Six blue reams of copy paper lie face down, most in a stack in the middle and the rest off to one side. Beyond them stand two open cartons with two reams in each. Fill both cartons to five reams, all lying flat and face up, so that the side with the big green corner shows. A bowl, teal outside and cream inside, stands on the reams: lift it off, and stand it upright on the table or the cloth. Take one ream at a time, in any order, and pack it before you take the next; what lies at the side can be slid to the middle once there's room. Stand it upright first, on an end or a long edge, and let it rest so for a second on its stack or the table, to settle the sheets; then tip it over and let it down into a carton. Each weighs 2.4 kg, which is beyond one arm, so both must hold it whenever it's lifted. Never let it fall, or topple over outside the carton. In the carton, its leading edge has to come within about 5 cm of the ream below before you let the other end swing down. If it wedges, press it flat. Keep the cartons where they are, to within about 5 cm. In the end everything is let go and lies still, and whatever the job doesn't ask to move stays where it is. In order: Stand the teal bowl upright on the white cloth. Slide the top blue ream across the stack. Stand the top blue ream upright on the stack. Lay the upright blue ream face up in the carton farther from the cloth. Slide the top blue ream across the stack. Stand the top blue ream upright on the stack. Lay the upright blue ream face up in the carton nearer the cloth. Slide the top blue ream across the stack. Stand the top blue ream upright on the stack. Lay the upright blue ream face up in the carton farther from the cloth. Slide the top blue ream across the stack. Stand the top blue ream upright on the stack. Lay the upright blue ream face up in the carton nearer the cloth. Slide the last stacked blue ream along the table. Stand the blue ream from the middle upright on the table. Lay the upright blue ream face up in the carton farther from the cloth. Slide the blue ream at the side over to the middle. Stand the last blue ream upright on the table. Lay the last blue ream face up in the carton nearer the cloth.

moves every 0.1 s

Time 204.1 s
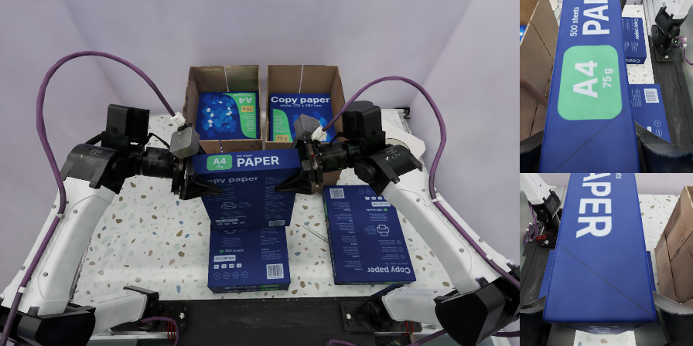C557 R505627331402519493493501600048 L478625331594532506506500400048

R502469498501500501490 L499476496
R501463496503499502490 L499470494503498498490
R501456494504498504490 L499463493505498497490
R501450493505498505490 L500457492507499495490
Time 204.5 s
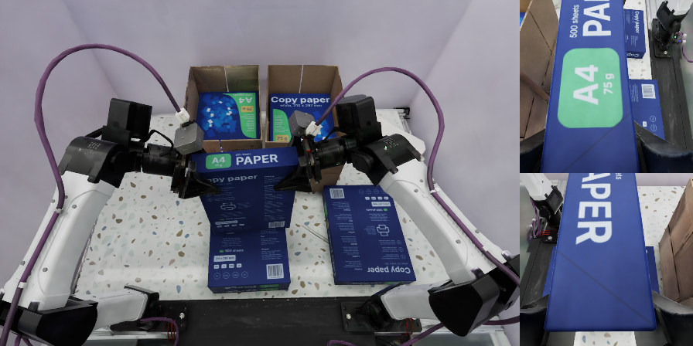C557 R505627331403524491492505600048 L477625330592538506508496400048

R502444492508499507490 L501450492509499494490
R503438492511499508490 L502444492512500492490
R503434493513499509490 L503440492515500491490
R503432494514499510490 L503437492517500490490
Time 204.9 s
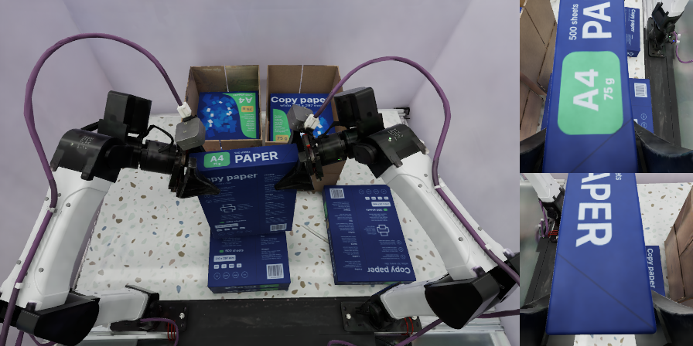C557 R505622330404526489491507599048 L477621328591541506510493401048

R502433493515498510490 L502437492517500490490
R503434493515498511490 L503438492517500490490
R503434492514498511490 L503439491517500490490
R503435491515498511490 L503440490517500490490
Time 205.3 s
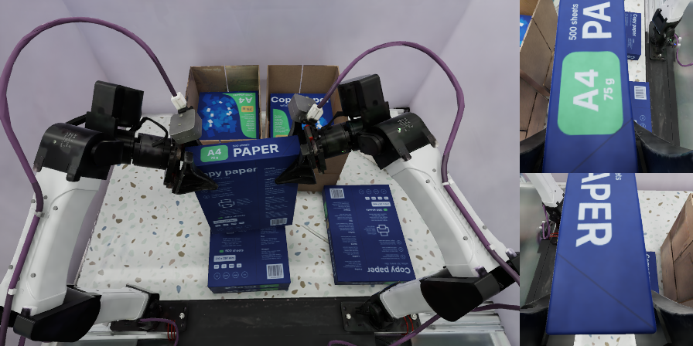C557 R505615329404526489489504599048 L477614327591541509511496401048

R503434489515498511490 L502439489517500490490
R503434489515498511490 L502438489518500490490
R503439490515498511490 L502444490518501490490
R503445491514499511490 L502450492517501490490
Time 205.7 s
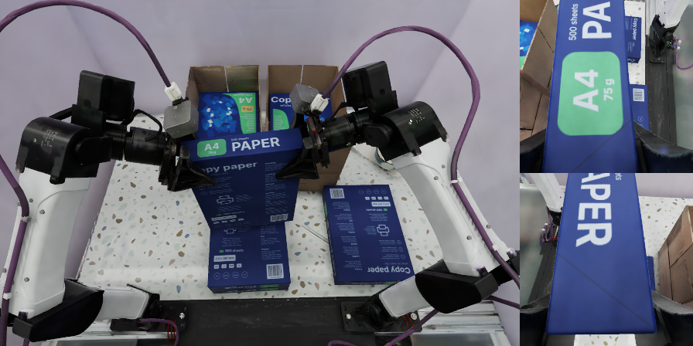C557 R505609328404526488488502599048 L477607325590542511512499401048

R503450492514499511490 L502455493516501490490
R503452493514499511490 L502457494516501490490
R503451493514499511490 L502456494517501489490
R503450493515499511490 L502454494518501489490
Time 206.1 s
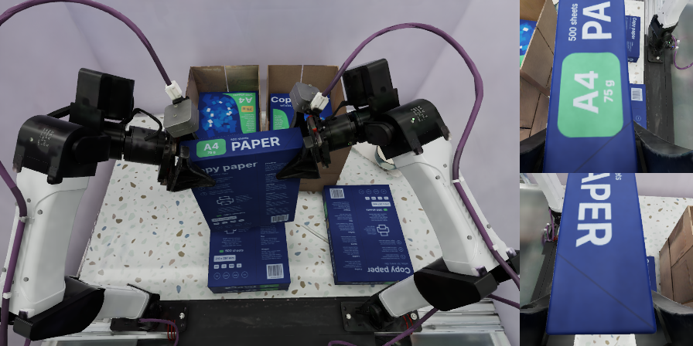C557 R505608327404527487488503599048 L478607325590543511513498401048

R502450494516499512490 L502454495519501489490
R502449494516499512490 L502453495519501489490
R502450494516499512490 L502454495519502488490
R503450494516499512490 L502454495519502488490
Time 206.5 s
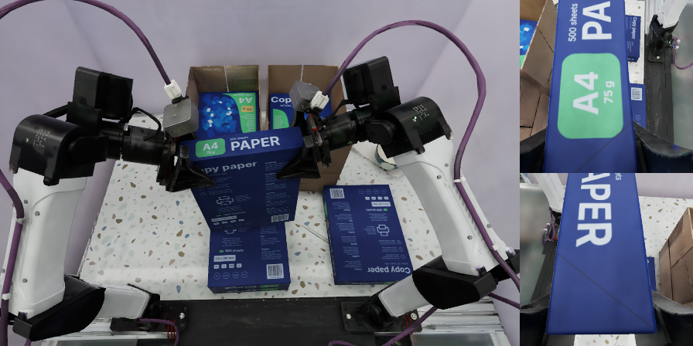C557 R505607326405527487487502599048 L477606324589543511513499401048

R503450494516499512490 L503454495519502488490
R503450494516499512490 L503454495519502488490
R503450494516499512490 L502454495519502488490
R503451494515499512490 L502455495519502488490
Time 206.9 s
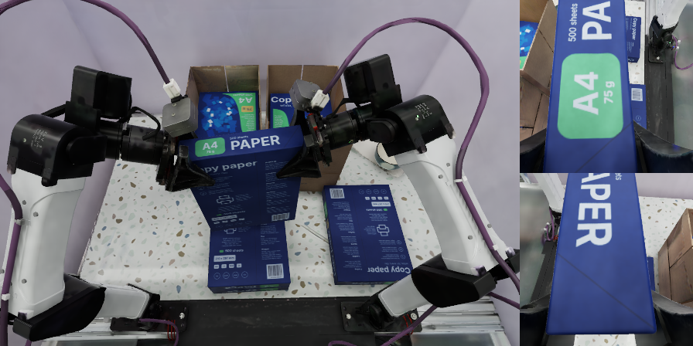C557 R505606326405527488487501599048 L478605324590543511513499401048

R502452495515499512490 L502456496518502488490
R502453495515499513490 L503457495518502488490
R502453495515499513490 L502457496518502488490
R503453495515499513490 L503457495518502488490
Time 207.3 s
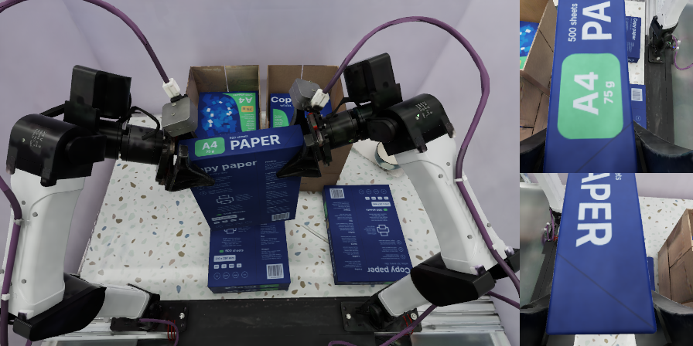C557 R505605326405527488487501599048 L478604324590543512513500401048

R502454495515499512490 L502458496518502489490
R502457495514499512490 L504460496517503489490
R502464497513499511490 L504466497516503490490
R501473499512499509490 L504473499514503491490
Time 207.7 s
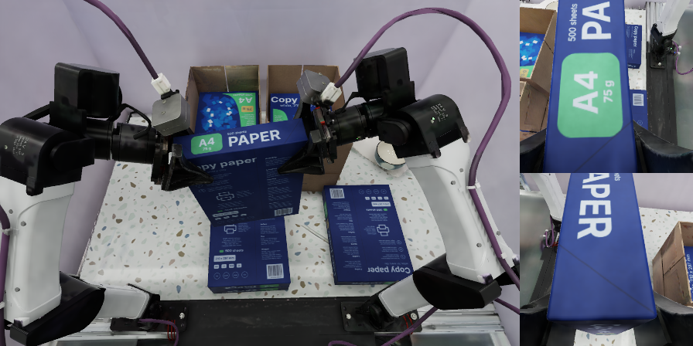C557 R505599324403523489488497599048 L478599322591539514513504401048

R500480502510498507490 L503479502512502493490
R500484505510499506490 L503483505511502494490
R500486507510499505490 L503485507511502495490
R500486507510499505490 L503485507511502495490
R500486507510499505490 L503485507511502495490
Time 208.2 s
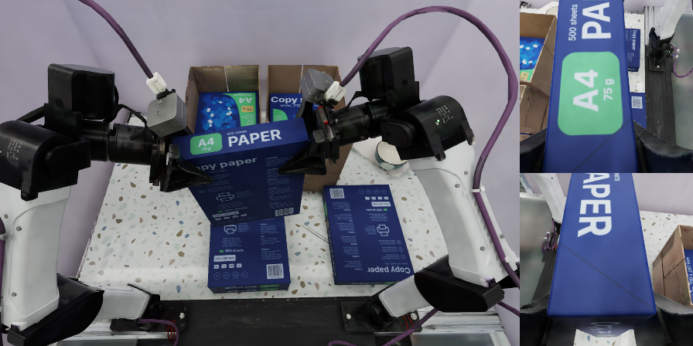C557 R506598323403522489488496599048 L478598321592537513513504401048

R500486507510499505490 L503485507511502495490
R499487507510499505490 L502486507511501495490
R499488508510499505490 L502486508511501496490
R499488508509499505490 L502487508511501496490
R499488508509499505490 L502487508511501496490
R499488508510499505490 L502487508511501496490
R499488508510499505490 L502487508511501496490
R499488508509499505490 L502487508511501496490
R499488508509499505490 L502487508511501496490
R499488508510499505490 L502487508511501496490
R499488508510499505490 L502487508511501496490
R499477505514498506490 L503476505516501496490
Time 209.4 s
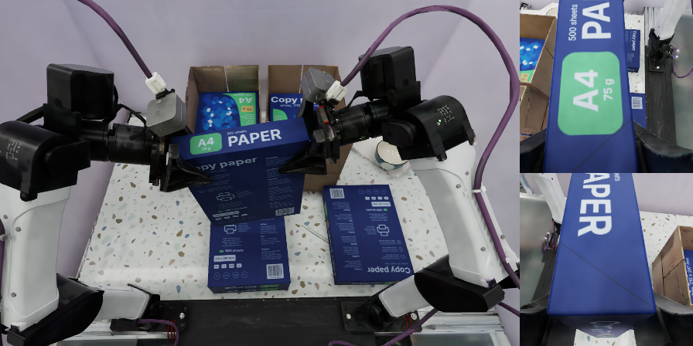C557 R506597323403522489488496599048 L478597321592537513513505401048

R499466503519497507490 L504465502522501496490
R498463503526496508490 L504461501529501497490
R497468506531495508490 L503466504533501498490
R495482512532496508490 L503479510535501501490
